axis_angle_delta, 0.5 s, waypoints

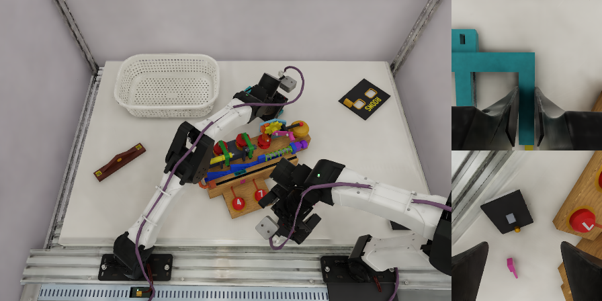R 127 -111 90, -10 27 -96, 71 70 12, 90. L 508 -103 20, 51 -49 -70, -69 -73 1, 18. Camera -182 46 958, 50 1 -86, 1 -100 -1

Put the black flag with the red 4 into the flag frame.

right position: -3.8 -0.2 -3.5; rotation: -0.35 0.13 0.93 21.7; gripper: 9.1
left position: -0.2 -0.1 0.2; rotation: 0.74 0.12 -0.66 0.3; gripper: 0.4
